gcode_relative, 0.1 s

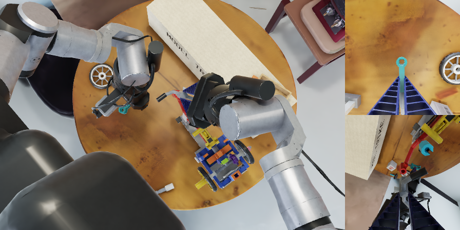R 332 103 277, -7 48 -88, -87 -45 -18, 17. L 238 227 57, -26 -7 -96, -1 100 -7, 9. Camera 166 -33 1312, 11 12 -99, 74 -67 0

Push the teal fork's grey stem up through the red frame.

T1 G91 G1 X0.0 Y0.0 Z0.0 A0.0 B0.0 C0.0 S0.0
T2 G91 G1 X4.6 Y6.2 Z1.1 A-0.8 B-3.0 C-2.2 S0.0
